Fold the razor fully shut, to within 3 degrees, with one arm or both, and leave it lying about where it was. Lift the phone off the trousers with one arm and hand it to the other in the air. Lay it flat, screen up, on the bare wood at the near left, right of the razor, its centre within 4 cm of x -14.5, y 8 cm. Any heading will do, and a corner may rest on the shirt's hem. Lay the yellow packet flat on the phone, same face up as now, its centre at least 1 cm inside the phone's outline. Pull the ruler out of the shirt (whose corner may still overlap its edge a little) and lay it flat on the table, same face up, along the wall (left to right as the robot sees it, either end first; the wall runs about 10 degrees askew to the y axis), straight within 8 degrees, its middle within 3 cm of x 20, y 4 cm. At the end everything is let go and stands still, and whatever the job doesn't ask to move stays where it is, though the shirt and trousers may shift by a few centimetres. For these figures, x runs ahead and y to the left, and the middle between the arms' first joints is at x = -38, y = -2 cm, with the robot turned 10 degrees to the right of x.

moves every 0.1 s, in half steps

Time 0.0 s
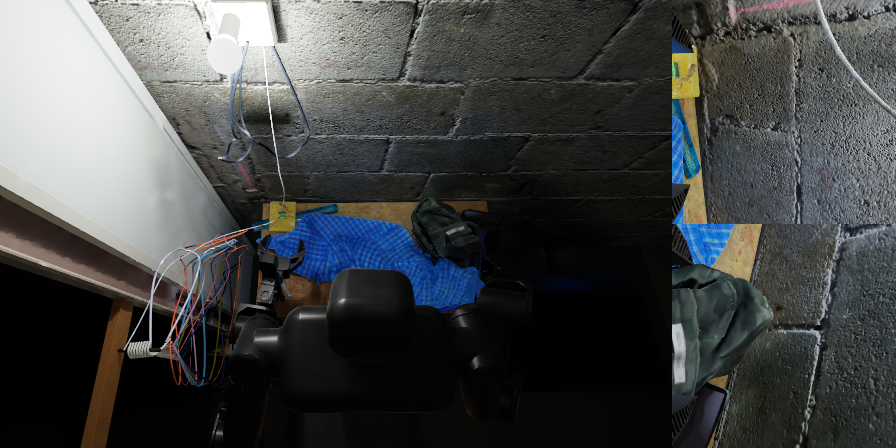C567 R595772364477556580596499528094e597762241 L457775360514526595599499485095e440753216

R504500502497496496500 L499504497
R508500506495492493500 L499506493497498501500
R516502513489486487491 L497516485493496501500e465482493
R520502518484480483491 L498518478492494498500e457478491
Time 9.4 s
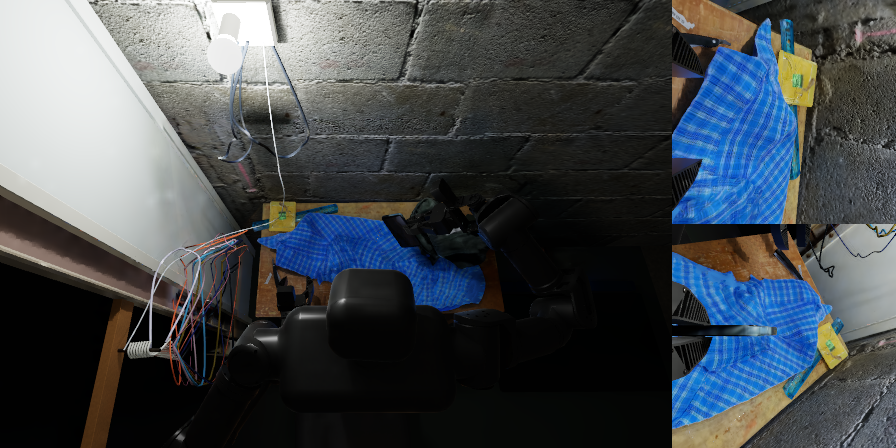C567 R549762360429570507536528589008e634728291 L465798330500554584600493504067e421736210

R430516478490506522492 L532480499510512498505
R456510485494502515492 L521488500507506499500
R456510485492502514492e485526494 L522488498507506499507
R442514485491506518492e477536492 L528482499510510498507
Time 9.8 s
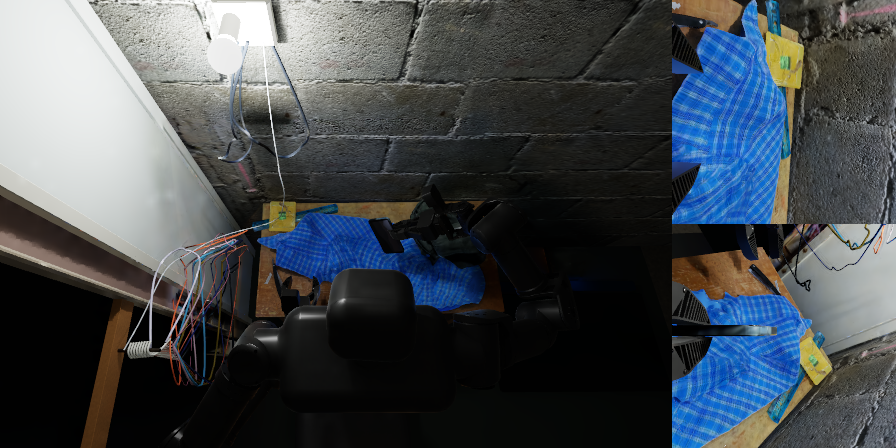C567 R538765357421561505535537586008e629737290 L470795330505548587600493498072e420735210

R431522477489506521492 L530478500511512497506
R454514484494504515492 L519486499505506498500
R455512487494504515492 L522488498507506499507
R441514487492506519492 L530480500510510498507
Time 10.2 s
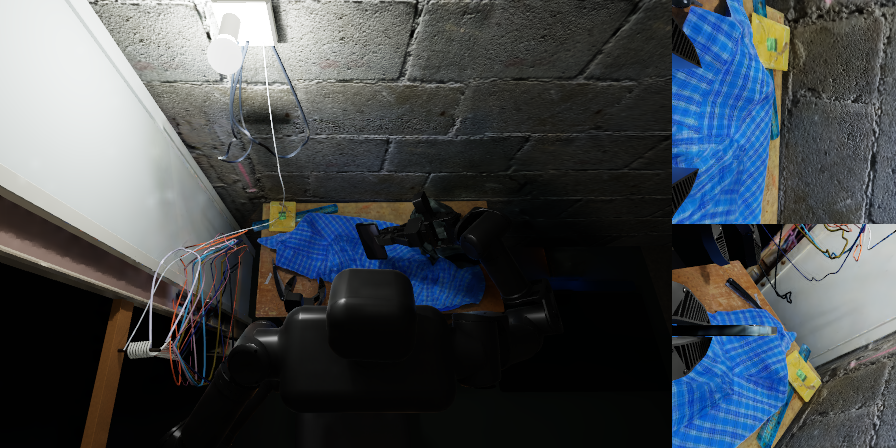C567 R527769354415552506534546582008e623746287 L475792329511543590599492492079e419735211

R429520476489506521492 L531478501510512498506
R454514484492504514492e479524484 L520482501509506500500
R454512484492504516492e480522482 L520484501509506500507
R444518486491506518492 L524482502510508498506
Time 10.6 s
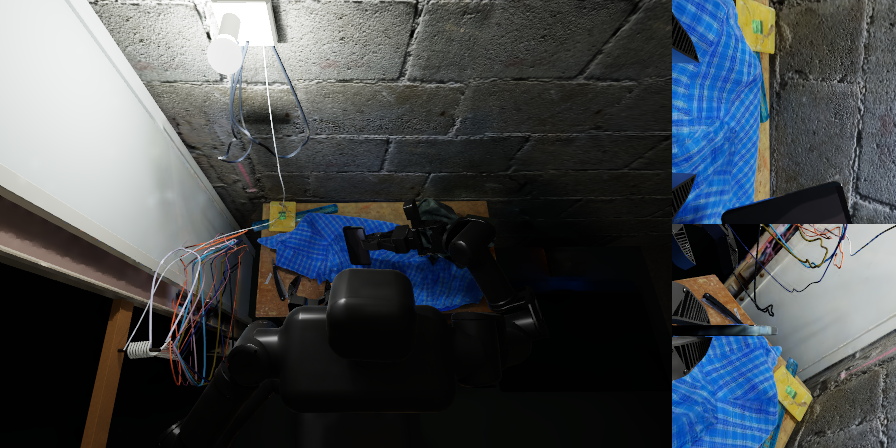C567 R518772351410544507532553578008e618752284 L479789329516538591599492486084e418735212

R430522474487506520492 L529478502511510497505
R454514484492504514492 L520486501507508499500
R457512486492504514492 L515490501504506500500
R456510488494506515492 L514490503505504498500
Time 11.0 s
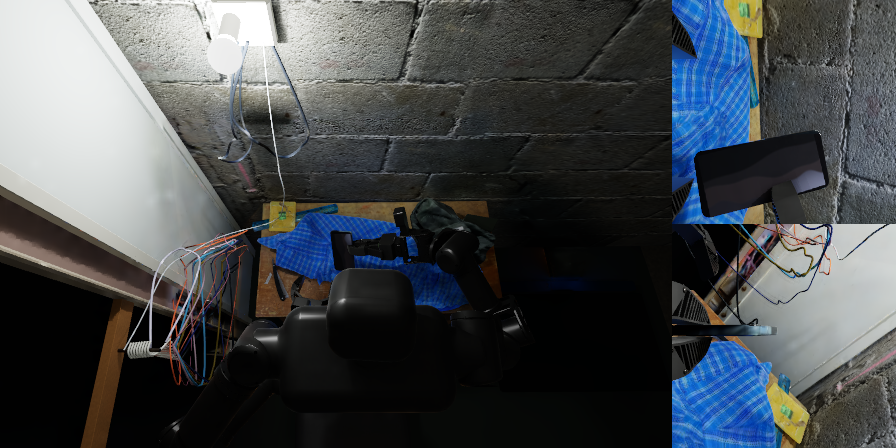C567 R506776348406533508528563573008e610759279 L484786329521533592598492480089e417735213

R457512484492504514492 L512488502505504498500
R465508488494502511492 L511490501504504500500
R472506492495502509492 L508490502
R479502493496502507492 L507492504504502500500
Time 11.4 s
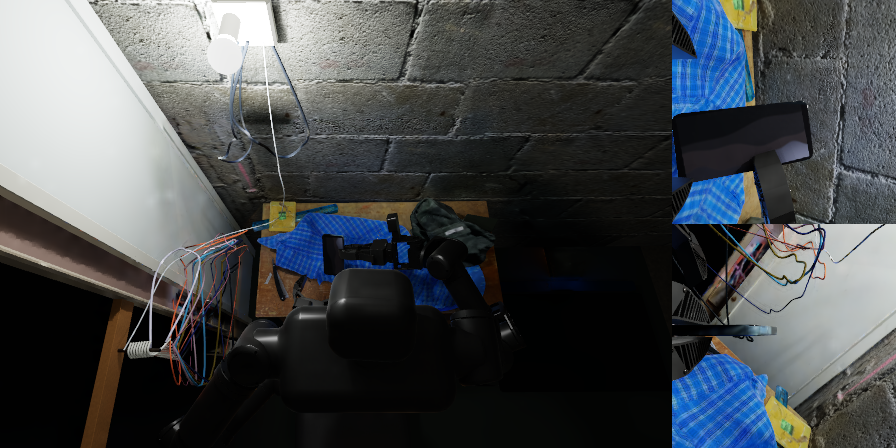C567 R500778345404528508525567570008e606762276 L485785329523532592597492478089e417736213

R482502495497502505492 L507492504504502500505
R483500498499502506492 L505494503503502499505
R486500497499502506492 L504494502503502499505
R487500495 L504494502
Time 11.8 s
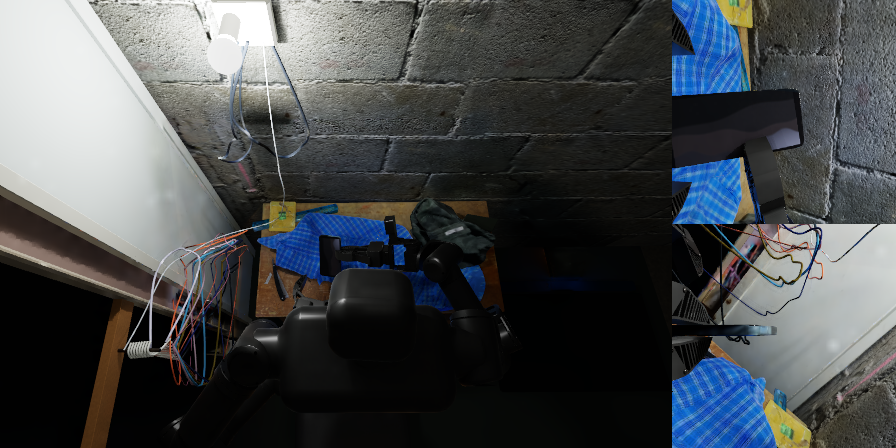C567 R497779345404525509524569568008e604763274 L486784329524530592597493477093e417736213

R487498495499500506492 L504496502
R486498497499500506492 L504494502503502499500
R488498496 L504494502
R493496496 L502496501
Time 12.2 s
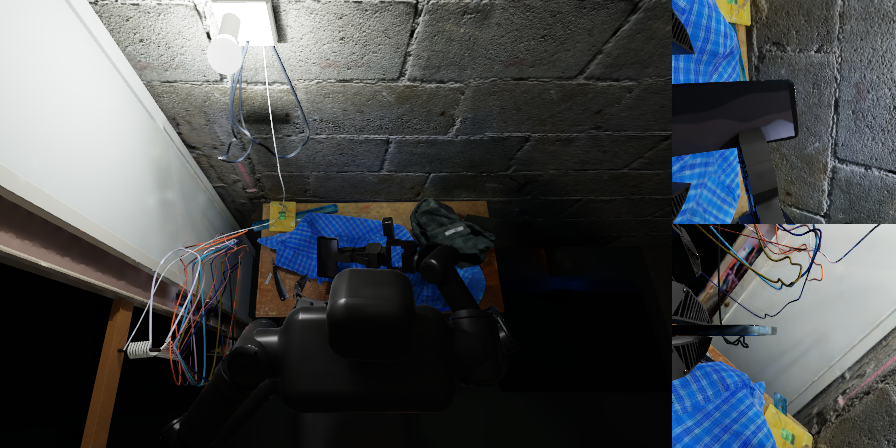C567 R495780344403523509523570568008e602764273 L487783329525529592597492476093e417736213

R496494500 L502498501
R497494501
R497494501
R497494501 L501496503
R497494501
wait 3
L501502507499498497500
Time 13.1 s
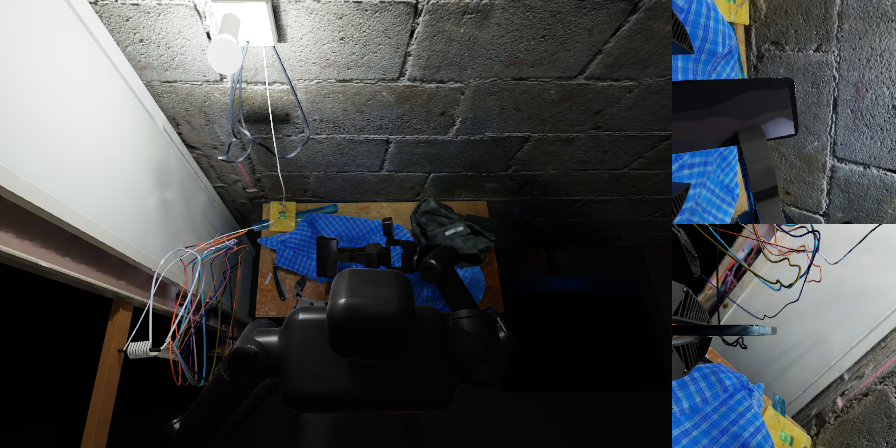C567 R495780344403522509522570568008e602764273 L487783329525529592597492476093e417737214

L501506514498496495500
L504512527498492492500
L507514533498490492500
L506510526497492494500
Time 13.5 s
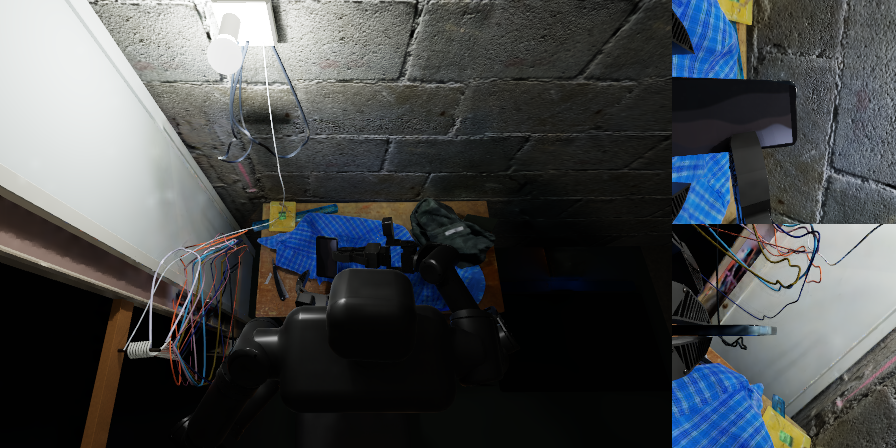C567 R495779344403522509522570568008e602764273 L488785334522529593597487481093e422742215

L505508521498496495496
L503508520
L503508520499496497500
L502506517
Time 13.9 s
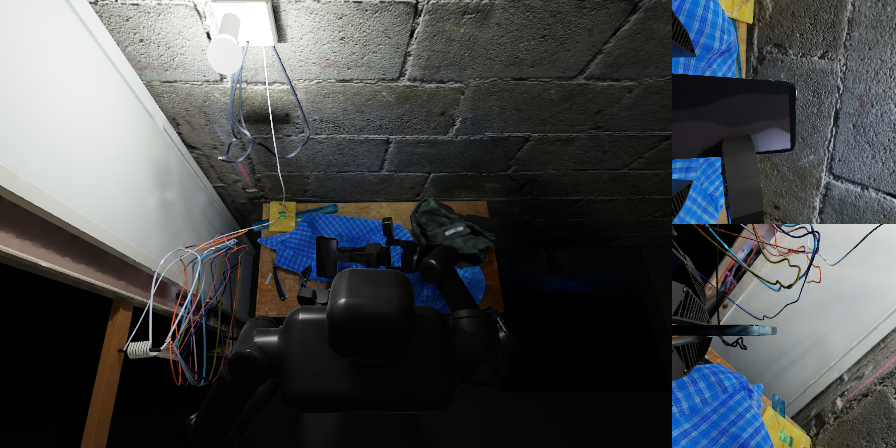C567 R495779344403522509522570568008e602764273 L489786338521529594597485483090e424745216

L503506515
L502506510
L502506508
L503506511
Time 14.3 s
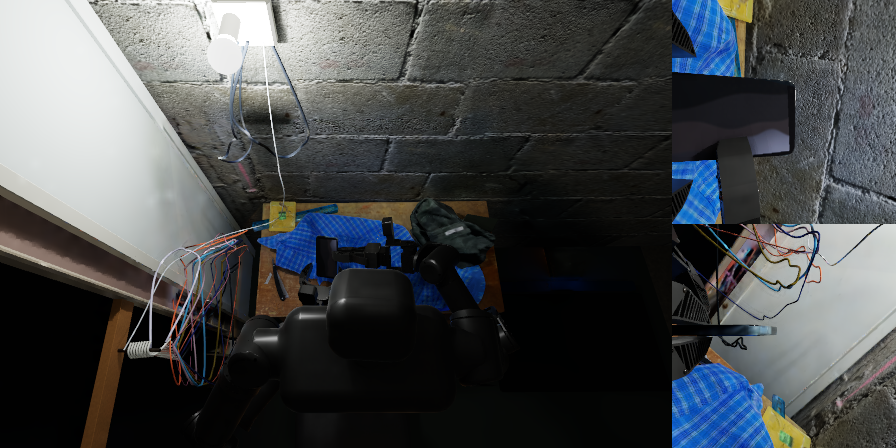C567 R495779344403522509522570568008e602764273 L490787340520529594597485483090e426747217

L502504510
L500502504498500499465
L500504500498500499465
L499500502500498500469
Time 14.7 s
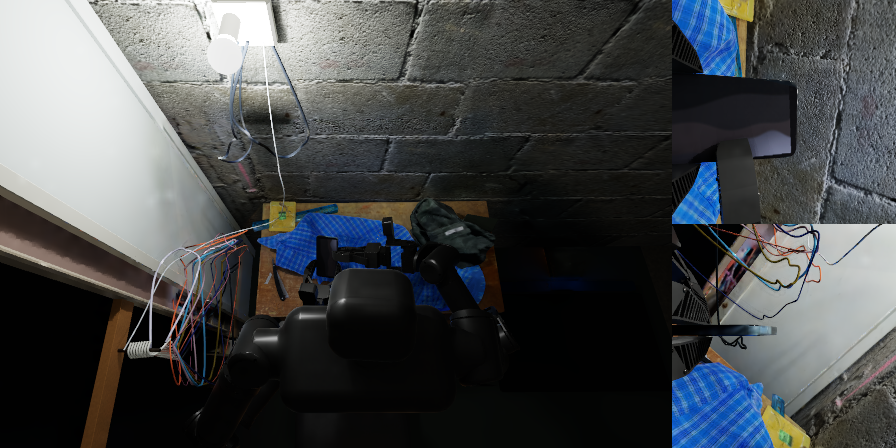C567 R495779344403522509523570568008e602764273 L490787341520529593597485484071e426748218

L500500500500498500484
L500500500501500498484
L500500500501500498484
hold
